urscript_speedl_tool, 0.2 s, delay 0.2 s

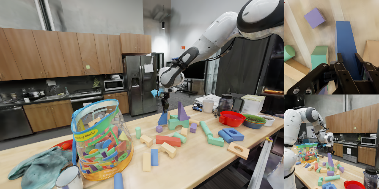R 161 347 701, -1 100 -3, -4 3 100, 27. Camera 475, -2 27 96, 100 7 0

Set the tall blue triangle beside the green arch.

speedl(in_tool([0.000, -0.002, 0.022, 0.00, 0.00, 0.00]), a=5)
rq_move(255)
